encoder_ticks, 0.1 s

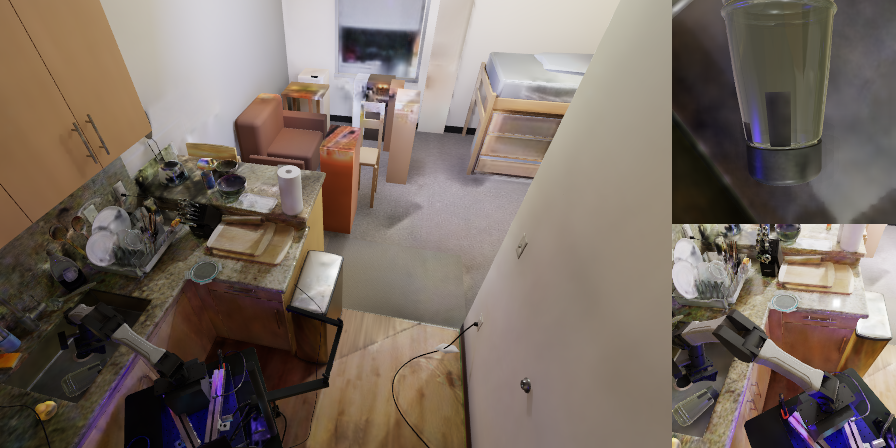R joints 42 154 126 -59 -19 -64, 352 346 5, -19 27 -94, 95 31 -11, 73. Camera -786 -352 1499, 67 -29 -68, -40 -92 0
2530,3803,3479,1376,1828,1317,73

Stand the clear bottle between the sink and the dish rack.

2533,3847,3487,1404,1826,1321,73
